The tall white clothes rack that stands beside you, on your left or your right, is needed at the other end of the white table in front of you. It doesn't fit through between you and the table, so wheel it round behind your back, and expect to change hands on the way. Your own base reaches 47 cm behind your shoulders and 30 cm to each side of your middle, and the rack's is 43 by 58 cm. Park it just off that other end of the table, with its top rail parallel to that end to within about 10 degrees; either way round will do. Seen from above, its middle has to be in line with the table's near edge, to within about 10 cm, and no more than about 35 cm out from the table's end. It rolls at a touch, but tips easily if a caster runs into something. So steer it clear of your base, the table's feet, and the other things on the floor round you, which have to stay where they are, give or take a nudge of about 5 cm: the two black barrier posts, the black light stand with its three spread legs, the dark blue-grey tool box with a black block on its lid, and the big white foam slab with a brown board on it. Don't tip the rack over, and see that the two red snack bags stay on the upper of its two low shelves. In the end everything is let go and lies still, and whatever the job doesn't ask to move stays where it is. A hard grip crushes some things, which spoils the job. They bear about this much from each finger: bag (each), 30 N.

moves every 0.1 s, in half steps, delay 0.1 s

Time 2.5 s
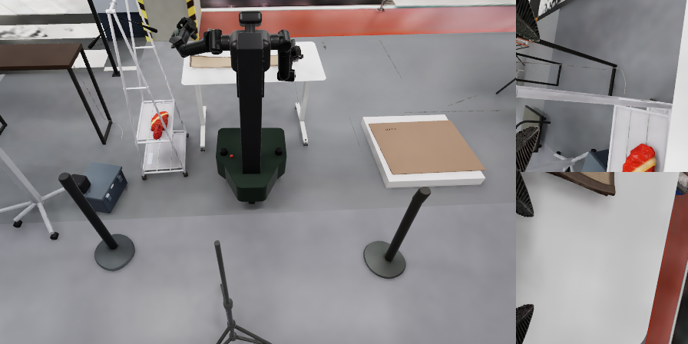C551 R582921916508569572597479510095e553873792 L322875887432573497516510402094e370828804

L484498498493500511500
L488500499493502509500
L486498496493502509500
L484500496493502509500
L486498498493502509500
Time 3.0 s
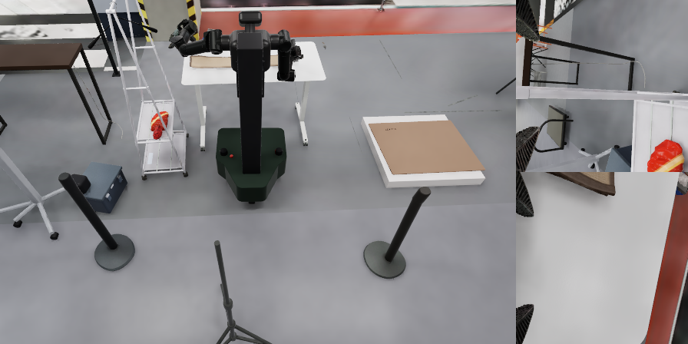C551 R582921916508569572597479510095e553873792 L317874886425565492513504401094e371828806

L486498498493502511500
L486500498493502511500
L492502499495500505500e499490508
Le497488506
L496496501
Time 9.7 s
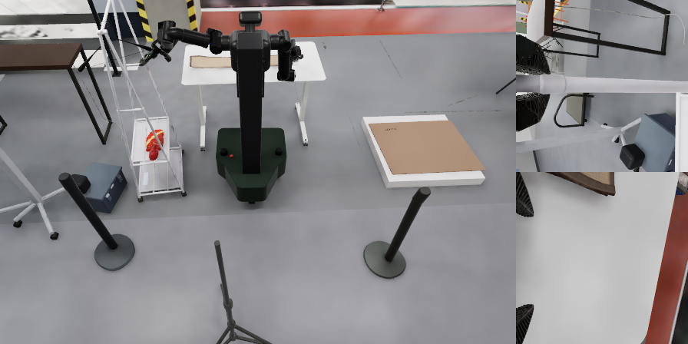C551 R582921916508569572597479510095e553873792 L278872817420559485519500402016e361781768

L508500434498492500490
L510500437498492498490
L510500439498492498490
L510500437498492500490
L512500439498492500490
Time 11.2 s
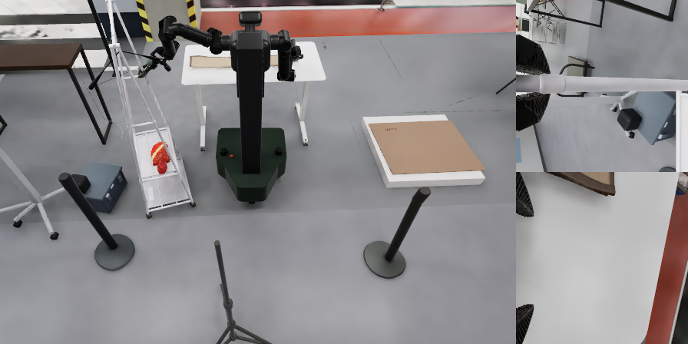C551 R582921916508569572597479510095e553873792 L285871778423559473533499406016e367768756

L509500463500494500490
L510500467500494498490
L511498463
L508498471
L507498475e504492502
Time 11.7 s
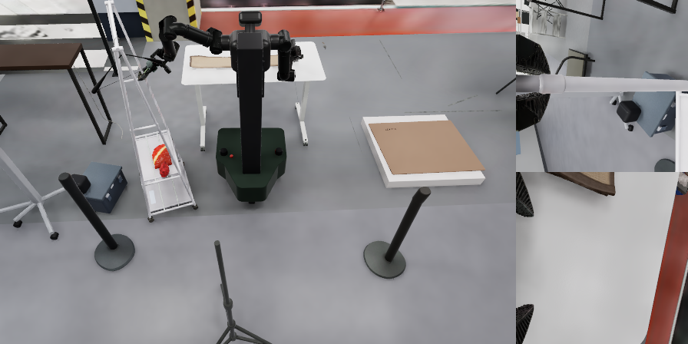C551 R582921916508569572597479510095e553873792 L287871770425559471536499407016e369767754

L507498477500494500490e504492502
L507498475
L507498477
L505498472
L505498472498494500490
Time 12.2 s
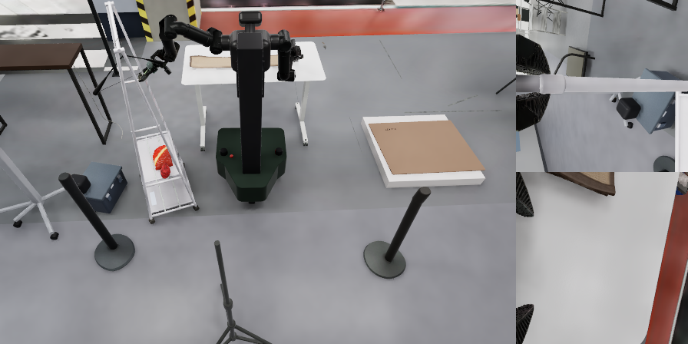C551 R582921916508569572597479510095e553873792 L288871767425559470537500407016e370765754

L505498476498494500490
L504498482
L504498486
L503498488
L503498488
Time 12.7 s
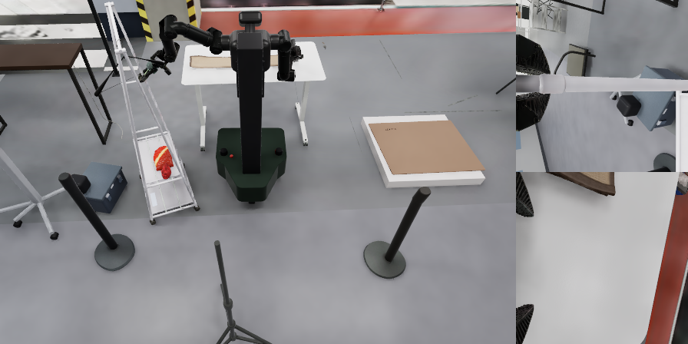C551 R582921916508569572597479510095e553873792 L289871765425559469538499407016e370765753

L503500490
L501500492
L500500496
hold
hold
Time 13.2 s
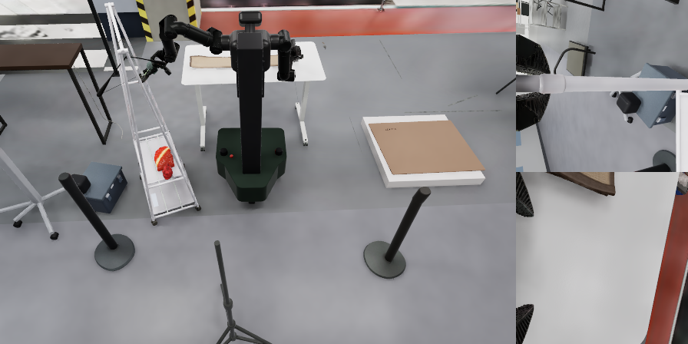C551 R582921916508569572597479510095e553873792 L289871764426559468539499408016e370765753

hold
R504488482 L501500494
R508474467498502502500 L504500486500498500490
R514466449496502503500 L507500479
R517462442e552498456 L507500475500496500490
R519464440496502501500e558494453 L507500475
R516468435494500501500 L510500465500494500490
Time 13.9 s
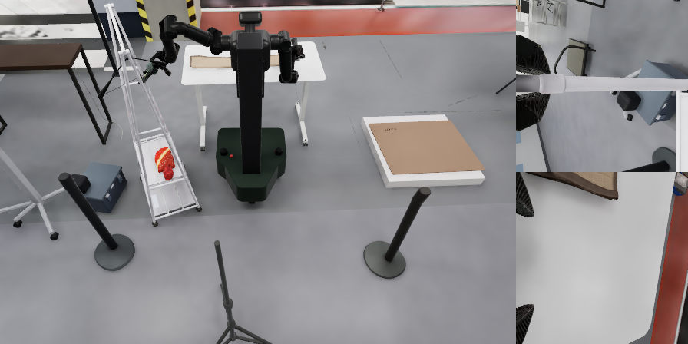C551 R584915908506570571598482509095e557873786 L290871760426559467540499408016e371764752

R510468439496500503500 L514498455500494500490
R514472437496502503500 L516498450500494500490
R518474436494504501500 L517498448500492500490
R518476432492502501500e535488458 L517500448500492500490
R516478433494502501500e535486458 L516500452500492500490
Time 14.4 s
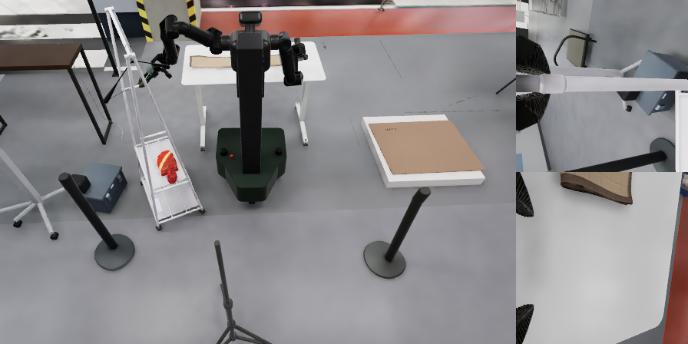C551 R587907890505575566599486508095e566872775 L293871749428559463545499411016e373763748

R518480432494502501500 L516498454500494500490
R515484429492502501500 L516498454500494500490
R516484432492502501500 L516498454500494500490
R515488431492502501500 L516498452500492502490
R517490428492502501500 L518498450500492502490
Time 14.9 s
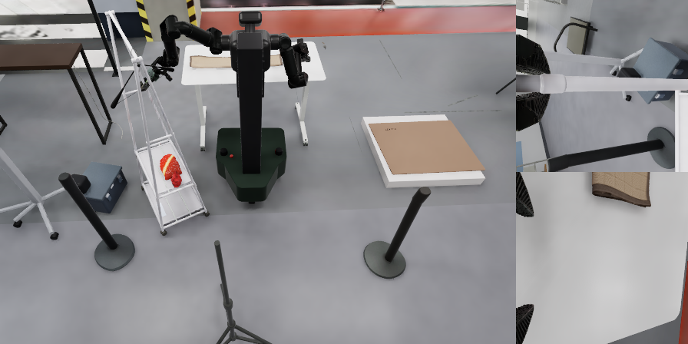C551 R590903874505579561599488508095e573868765 L297871738430559459550499413016e376761745

R515492429492502503500 L518500450500492500490
R515494429490502503500 L518500450500492500490
R515496427490502501500 L518500452500492500490
R515498429490504501500 L518498454500494500490
R513500427490504501500 L518498454500494500490
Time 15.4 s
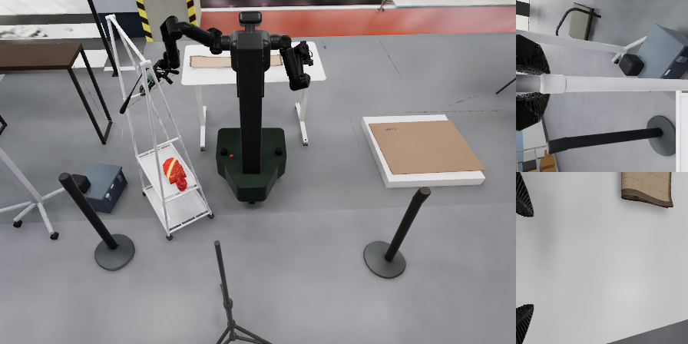C551 R593901858504583556599491507095e574865755 L301871727433559455555499417016e378760742

R513502425488502501500 L520500452500492500490
R513504427488502501500 L518500454500492500490
R515504427490502501495 L520498452500492500490
R513504425490502503495 L520498450500492500490
R513506425490504503495 L520498452500494500490
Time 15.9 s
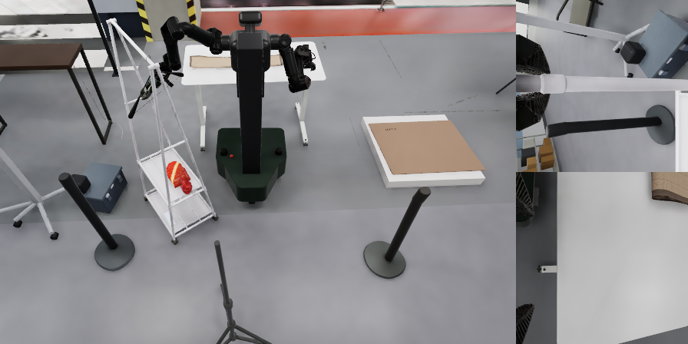C551 R596901839503588547600493507093e572859742 L306871714436559450561499420016e381759738

R513506427488502501500 L520498452500494500490e506496497
R510506423488502501500 L520498452500492502490e506496497
R509506427488502501500e463478457 L520498456498492502490
R507506424488502503500e458480461 L522498454498492500490
R509508425488502501500 L522500452500492500490
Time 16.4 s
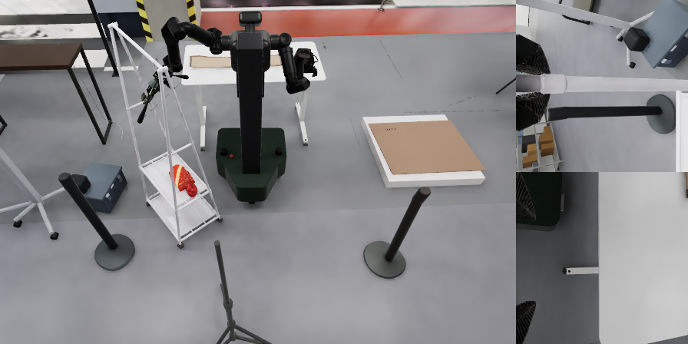C551 R598902821502592539600495506090e566853730 L311871703439558446565499424016e384758736

R509508425488504501500 L522498452500492500490
R505506426488504501500 L524498453500492500490
R503506424488502501500 L524498453500494500490
R503506426488502501500 L522498452500494500490
R503504424488502501500 L522498452500492500490
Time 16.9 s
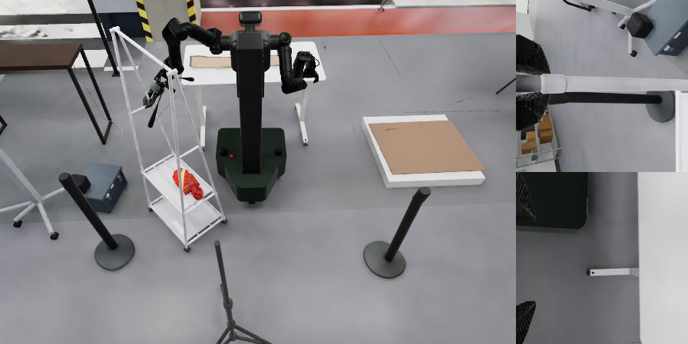C551 R600904803502596529600497505090e558844721 L317870692443559443570499428016e387757733

R502502422486500500500 L524498455500492502490
R502502420486502500500 L524498455498492502490
R500504421486502500500 L526498455498492500490
R500502417484500500500 L526500455500492500490
R499502423484500500500 L526500455500494500490
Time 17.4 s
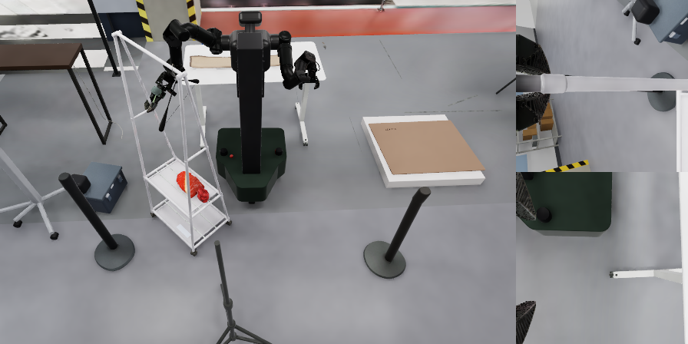C551 R599906787501598521600498504090e558827710 L322870683446558439574499433016e389757730

R497502423484502500500 L526498453500492500490
R494504421486502500500e504400482 L528498455500492500490
R496504421486500500500e503402488 L527498457500492500490
R494502415482500500500 L528498455500492500490
R490504418482502500500 L530498455500492500490
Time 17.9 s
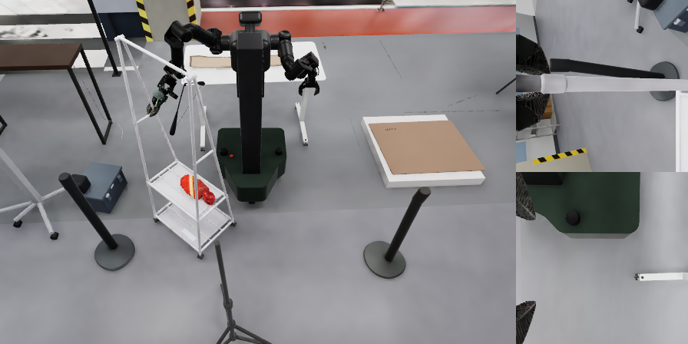C551 R598907768501600508600498504090e559803705 L329870671450559436578499438016e393757727

R485506426486502500500 L527498457500494500490
R485506424486500500500e501428504 L529498457500494500490
R484504417484500502500 L530498455498492502490
R481504421484502502500 L529498457498492502490
R483504425484502500500 L529498457500492500490
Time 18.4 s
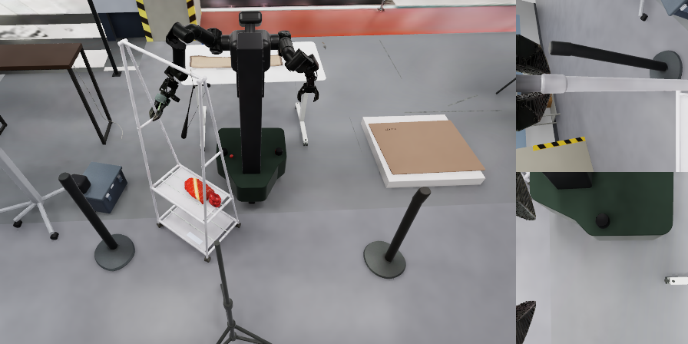C551 R595908750501600495600499503090e558787706 L336870661454558433582499443016e396757724

R479504425484500500500e514446514 L531498458500494500490
R481504427484500500500e522444517 L531498460500494500490
R477500423484500502500 L531498460500494500490
R477500425484502502500 L531498460500492500490
R477500427484502500500 L531498460498492500490
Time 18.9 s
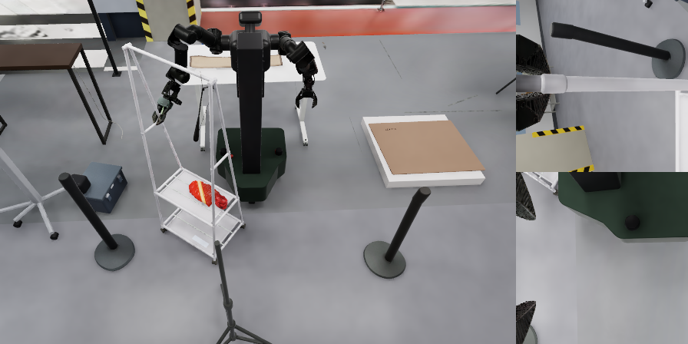C551 R590909732502598483600499503090e560777709 L343870651458559431585499448016e400758721

R477496429486500500500e522458521 L533498460498494500490
R475494426486500500500e529452524 L535498458500494500490
R477490423484502502500 L535498460500494500490
R475488426486502502500 L535498462500492502490
R477486429486502500500e520468521 L535498462500492500490
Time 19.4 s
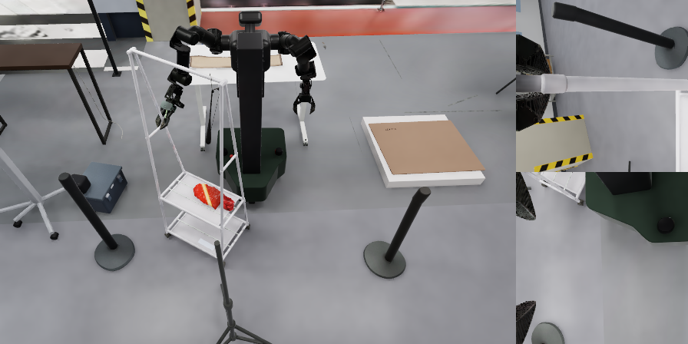C551 R586908716502596472600499502090e563769712 L351870642462558428588499452016e403758719

R477486429486502500500e527468524 L535498462500494500490e504502497
R475482426486500502500 L535498462498494500490
R475480426486502502500 L537498462498494500490
R477480429486502500500 L532498466500494500490
R478480433486502500500e528480522 L537498464500494500490
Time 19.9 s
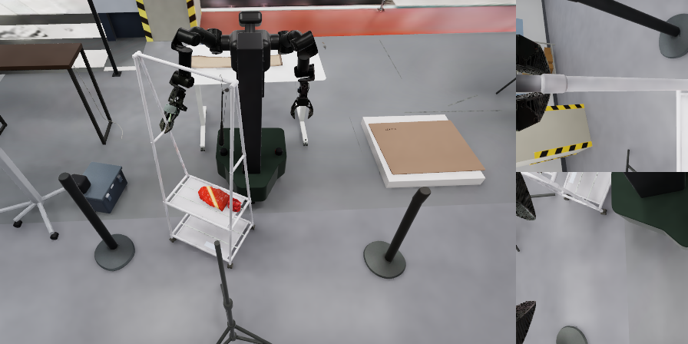C551 R580904699501592461600499502090e566763716 L359870633466558426590499457016e405759717

R474478430486502500500e535480524 L537498462500494500490
R476476431486502502500 L537498464500494500490
R474474430486504502500 L537496464498492500490
R476474431488502501500 L539498464498492500490
R478474433488502501500e522488517 L537498464500494502490
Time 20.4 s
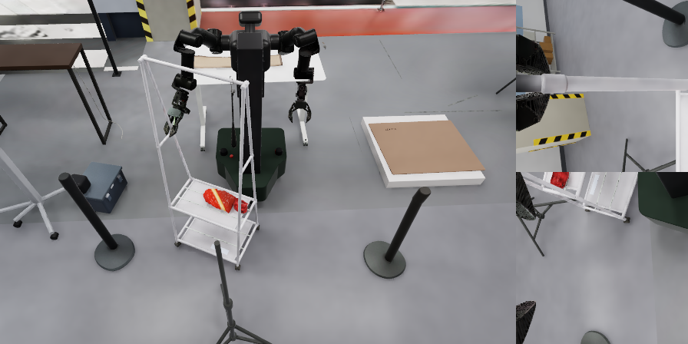C551 R575899683500587451600500500090e569759719 L368869625470558424593499463016e408760715

R476472433488502501500e528490518 L541498465500494500490e503506494
R476470433488502503500 L541498465500494500490e500506496
R474470432488502501500 L534498468498494500490
R478470435488502501500 L536496468498494500490
R476468435488504501500e511498507 L538498468500494500490
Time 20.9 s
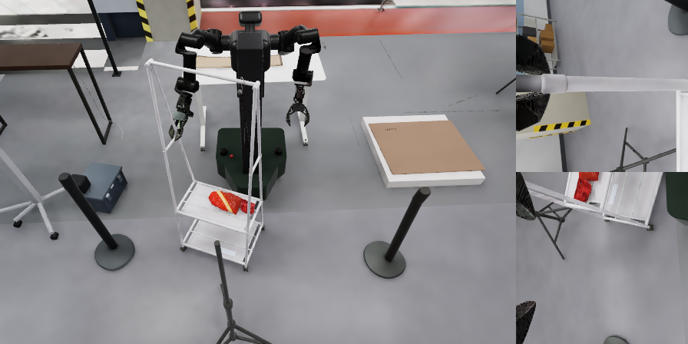C551 R570893667500582443600499499090e572757722 L378869616475558423595499468016e410762713

R480468435488502501500e517498508 L538498466500494500490
R478466435488502503500 L540496467500492500490
R474466434488502501500 L542496467500492500490
R478466437488502501500 L540496469498494500490
R475466439488504501500e506502501 L542496469498494500490
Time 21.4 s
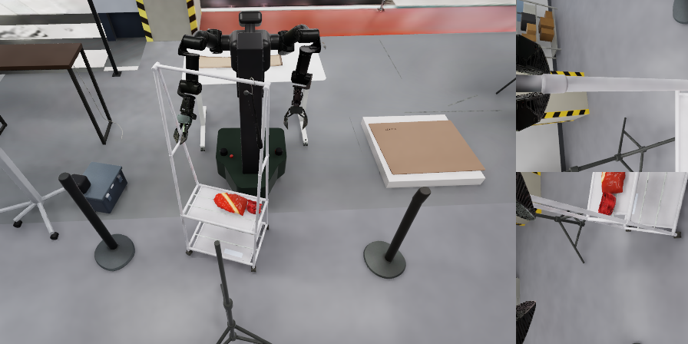C551 R564884650498575434600500497090e573756723 L388869608480558421597499475016e414764711

R478466437488502501500e510504501 L542498469498494500490
R477466439490502501500 L538498468500494500490
R477468441490504501500 L540498469500494500490
R477466439488504501500 L542496469500492500490
R477468441490502501500 L542496471498492500490
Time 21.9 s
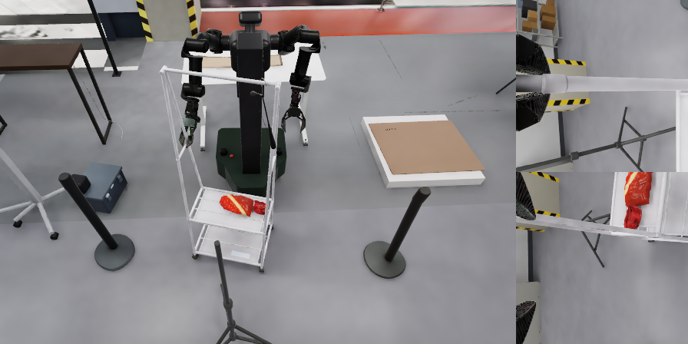C551 R560877636497569428600499495090e573757722 L397869602484558420598499480016e418766709

R477466441490502501500e504508497 L542496471498492500490
R475464441490502501500e506510497 L544498471500494500490
R479468445490502501500 L542498473500494500490
R484480464494502501500 L526496483
R489486474496502500500 L518496486498498500490
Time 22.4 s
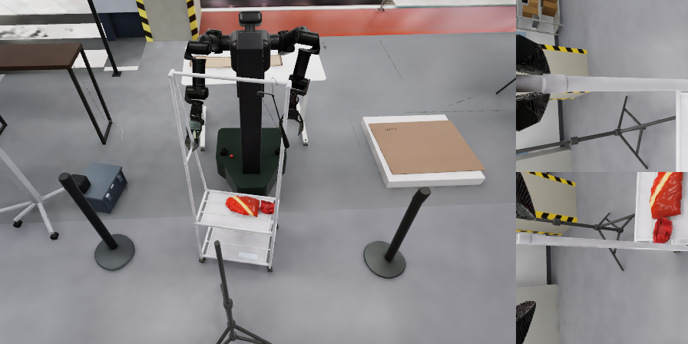C551 R554868621495562421600499493090e572758721 L408869595490558419599499487016e422769706

R489484474496502500500 L514498488500498500490e519506494
R487482472e510508499 L516498486e519506494
R491488477496500501500e514510500 L514496488500498502490
R492488481 L509498491
R494492487 L507498493498498500490
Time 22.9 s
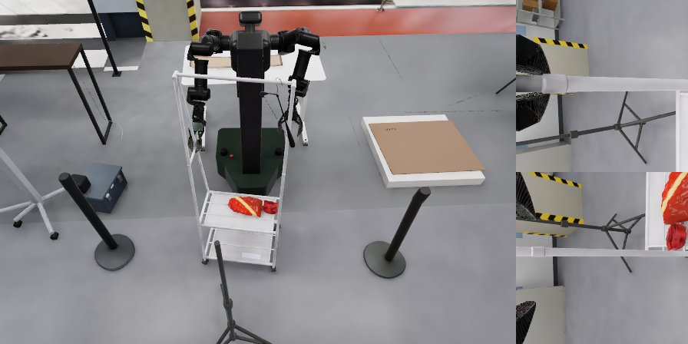C551 R552864615494559420600499492090e573760720 L412869592492558419599499489016e425770705

R496492487498502500500 L507498493
R494492487 L507498493
R494492487e510508499 L509498493
R494492487498500500500e512510499 L509498493500498500490
R497496492 L504498497
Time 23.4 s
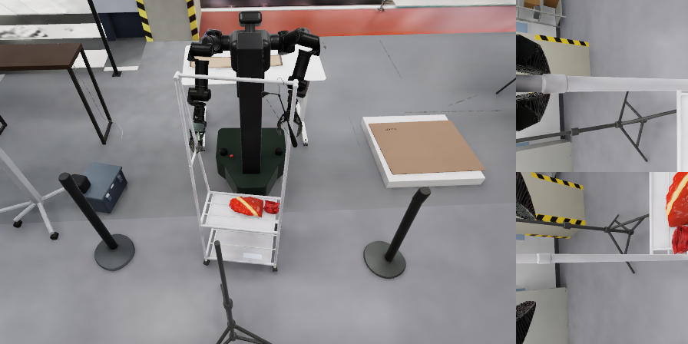C551 R551862612494558419600498491090e573760720 L414869591493558419600499490016e425771705

hold
hold
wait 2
R499502488500500500494
R499506476500502500494
R495512459500502500489
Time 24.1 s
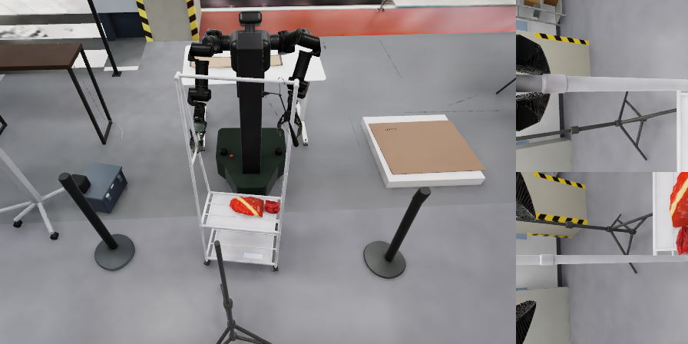C551 R551862610493557418600499491088e573762719 L415869590493558419600499491016e426771705

R494516447500500500491
R493516441500500500486
R493516441500502500490
R493514441500502500484e489550474
R493514439500500500488e489552476
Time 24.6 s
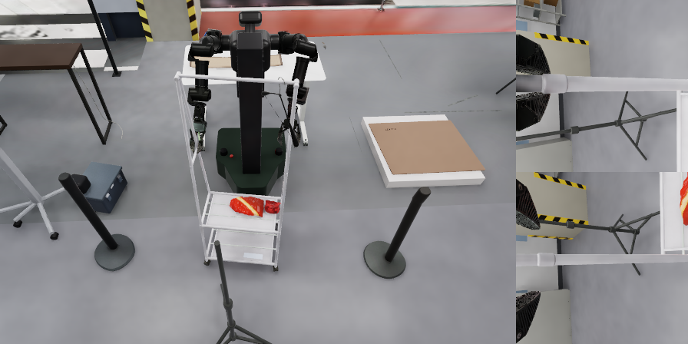C551 R549865596493557418599498490071e569770713 L415869590493558419600499491016e426771705

R494508463500500502492
R494508469500500500485
R494508465502500500487
R493506461500500500490
R495504477e503528494
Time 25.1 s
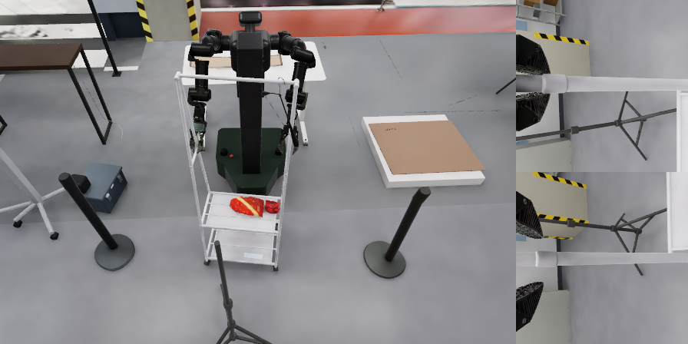C551 R549867586493557418599499490051e566779709 L415869590493558419600499491016e426771705

R496506485500500500486e507526495
R498504484500500502487
R496502481500500502489
R494504483
R494504485
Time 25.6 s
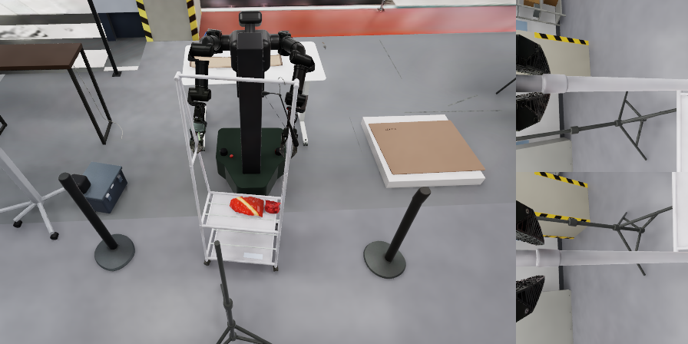C551 R548867581493557418600499490037e565785707 L415869590493558419600499491016e426771705

R496504487
R496502487e500524496
R495502489e504522499
R499502496500500502464
R498502500500500500464
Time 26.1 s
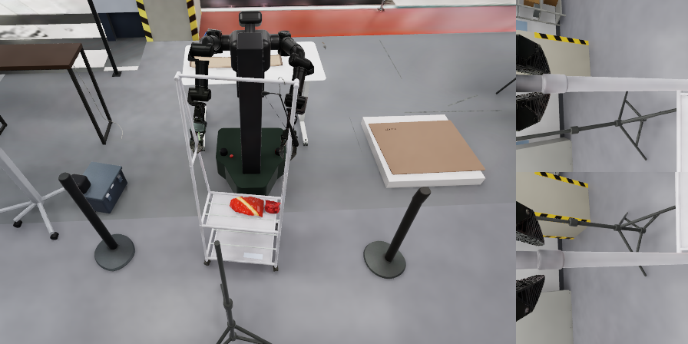C551 R548867578492557418599499490032e564789706 L415869590493558419600499491016e426771705

R500502500502500500473
R500502500502500500485
R500502500500500498485
R500502500500500498485
hold
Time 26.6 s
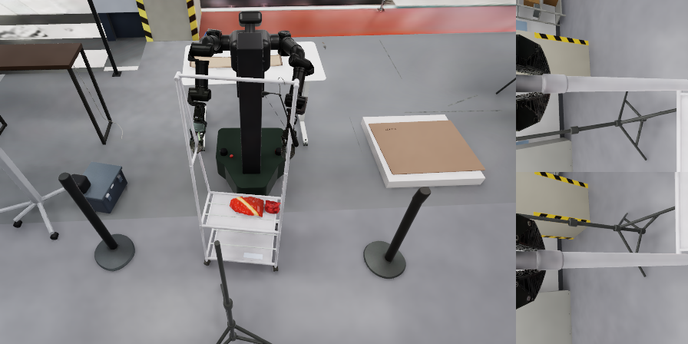C551 R548867577492557418600499490016e564790706 L415869590493558419600499491016e426771705

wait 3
L500498500500500500530
L500498500500500500530
L499496506500500500540
L500502514502502500537
L501484538502502500530
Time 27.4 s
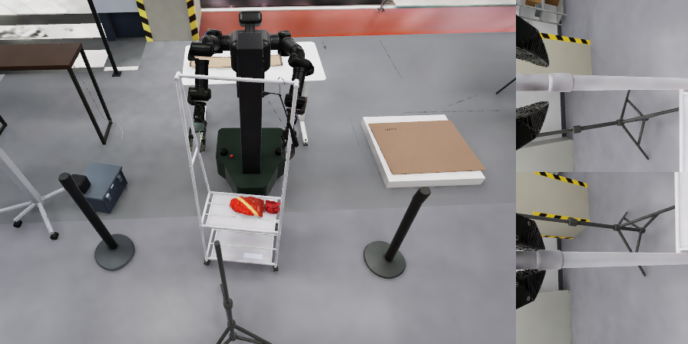C551 R548867577493557418600499490017e563790706 L415867590494557418600499491049e426769706

L503466561502500500519
L504448581502500502509
L503440589
L505442591
L501444587e476428568
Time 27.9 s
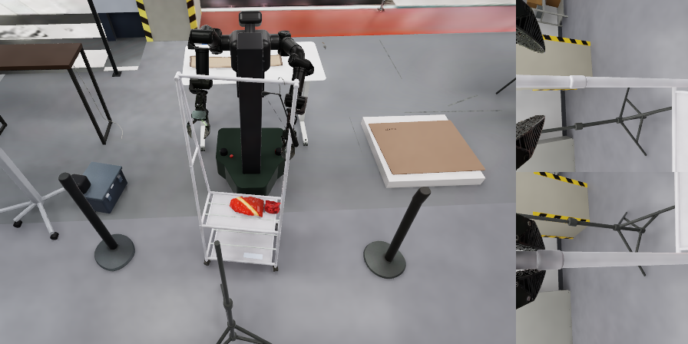C551 R548867577493557418599499490017e563790706 L417856607494557418600499491074e426754715

L500470552e475460543
L500490518
L501504504
L500506504
L499508506
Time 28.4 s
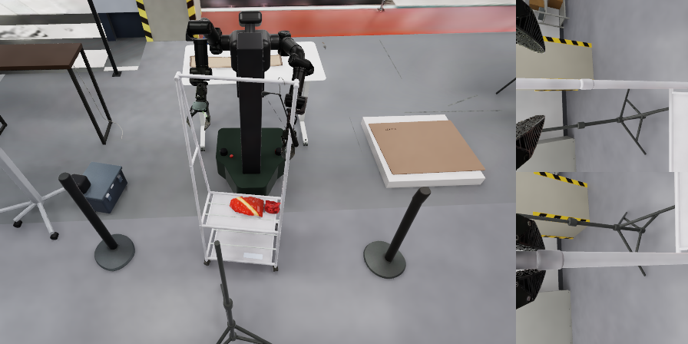C551 R548867577493557418599499490017e563790706 L417850615493557418600499491074e423746722

L499508506
L500506504
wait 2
R506500503
R513500506
R525500509500496500490
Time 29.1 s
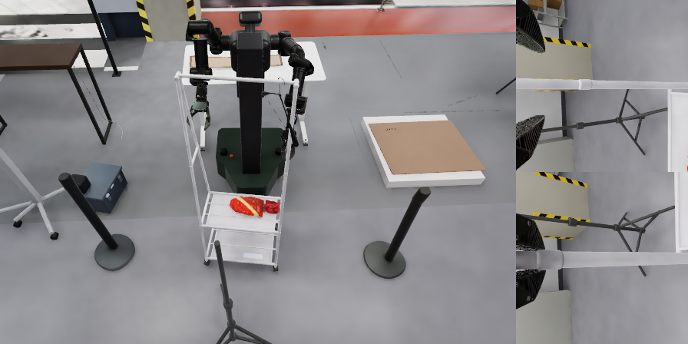C551 R548867577492557418599499490017e563790706 L417850615493557418600499491074e423746722

R537500511500494500490
R551500514500492500490
R562498518500490500490
R566500518500490500490e544490516
R566500518500490500490e542492515
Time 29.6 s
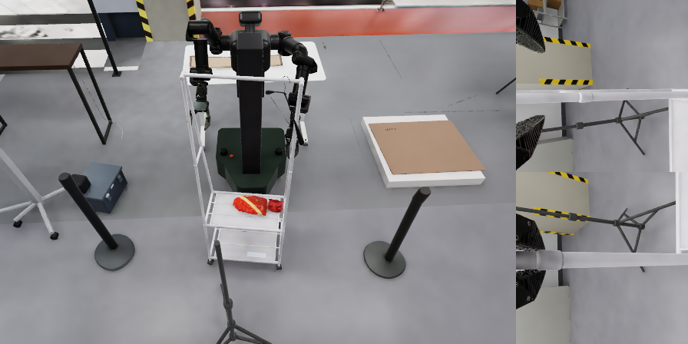C551 R554867580494557418600499492017e568787708 L417850615493558419600499491074e423746722

R564498520500488500490
R560500521500490500490
R558500521500490500490
R560500521500490500490
R560498521500490500490
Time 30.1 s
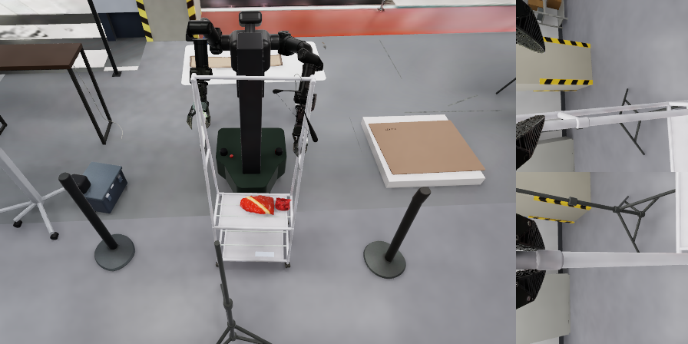C551 R566867585500557418600499499017e577784712 L417850615493558419600499491074e423746722

R564500522500490500490
R564500522500488500490
R562498524500488500490
R562500524500488500490
R562500524500490500490
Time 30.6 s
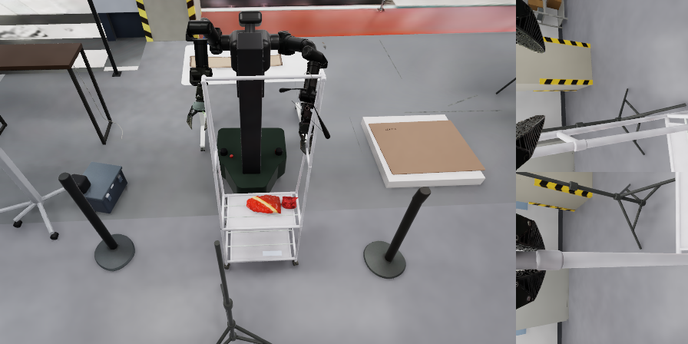C551 R579867591505557418600499506017e584782716 L417850615493558419600499491074e423746722

R559500525500490500490
R559500527500490500490
R559500527500488500490
R559500527500488500490
R561500528500488500490
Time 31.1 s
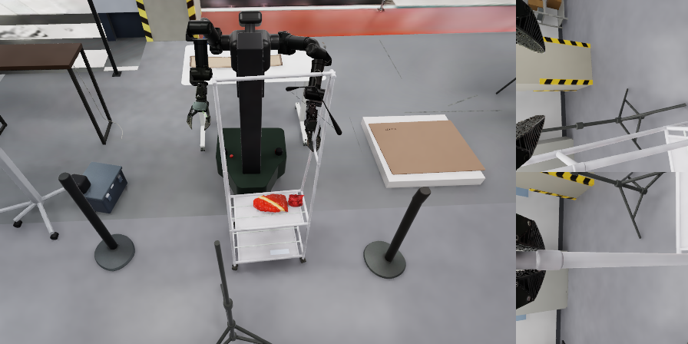C551 R591867596510557418599499512017e590780720 L417850615493558419600499491074e423746722

R561500530500488500490e516488518
R559500529500488500490e516486518
R559500529500488500490
R557500531500488500490
R557500531500488500490
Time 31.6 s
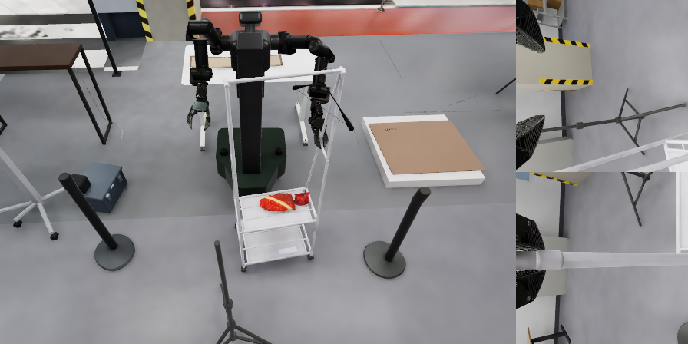C551 R601867602516557419598499519017e594778724 L417850615493558419600499491074e423746722

R556500533500490500490
R556500533500490500490
R556500533500488500490
R554500533500488500490
R556500535500488500490
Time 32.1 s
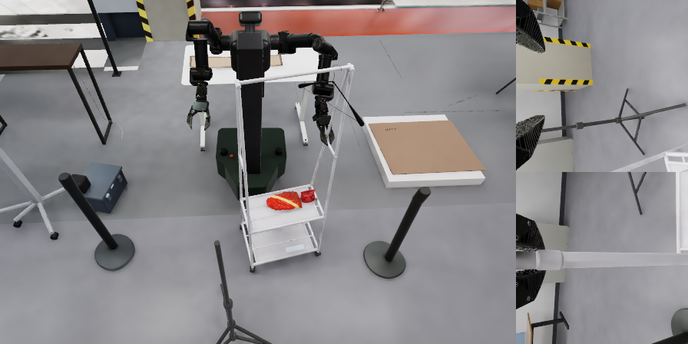C551 R612867609521557420597499525017e599777730 L417850615493558419600499491074e423746722

R556500535500488500490
R554500535500488500490
R552500537500488500490
R552500537500488500490
R552500537500490502490
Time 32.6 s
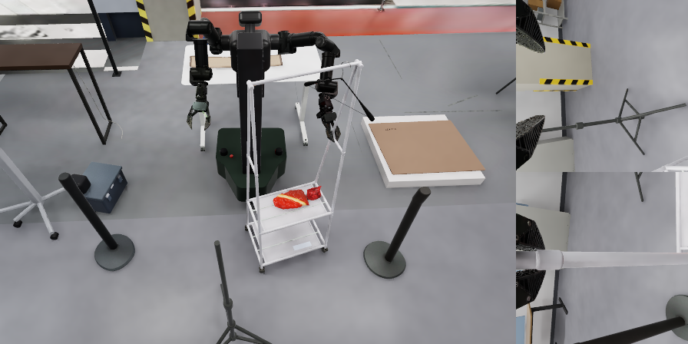C551 R624867618528557422594499533017e604776736 L417850615493558419600499491074e423746722

R552502539500490502490e511490522
R550500538500490500490e511490522
R547500540502490500490
R549500540500488500490
R549500540500488500490
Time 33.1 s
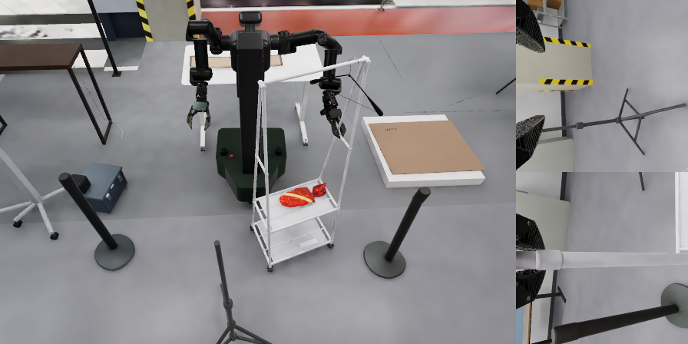C551 R634867626532557424592499538017e608775742 L417850615493558419600499491074e423746722

R549502540500490500490
R549502542500490500490
R545500542500490502490
R543500542500490502490
R543502542500490502490
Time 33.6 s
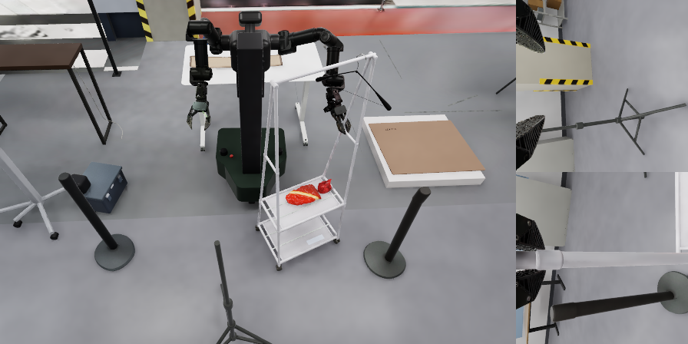C551 R644867635537557426590499544017e611774749 L417850615493558419600499491074e423746722

R543500542500490500490
R543500544500490500490e505490521
R543500546500490500490e504490521
R543502546500490500490
R541502543500490502490
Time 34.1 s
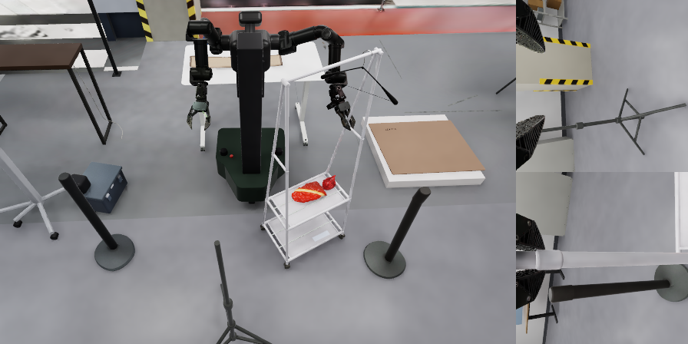C551 R652867645541557429587499549017e613773755 L417850615493558419600499491074e423746722

R541502545500490502490
R539500545500490500490
R539500545500490500490
R539502547500490500490
R539502547498490502490
